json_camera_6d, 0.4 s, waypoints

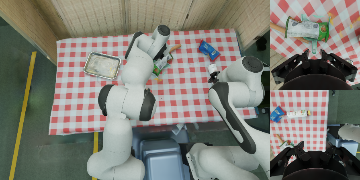R 398 1 909, -1 27 96, 6 96 -27, 85. L 107 -238 1190, -12 19 98, -57 79 -22, 45. Camera 1175, 0 -29 -96
{"right": {"position": [0.398, 0.001, 0.909], "rotation": [0.998, -0.054, 0.023, 0.058, 0.960, -0.274], "gripper": 0.085}, "left": {"position": [0.107, -0.238, 1.190], "rotation": [0.816, 0.578, -0.014, -0.567, 0.794, -0.219], "gripper": 0.045}}

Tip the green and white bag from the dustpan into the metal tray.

{"right": {"position": [0.398, 0.002, 0.909], "rotation": [0.998, -0.054, 0.023, 0.058, 0.960, -0.274], "gripper": 0.085}, "left": {"position": [0.106, -0.238, 1.195], "rotation": [0.807, 0.591, -0.008, -0.575, 0.782, -0.241], "gripper": 0.044}}
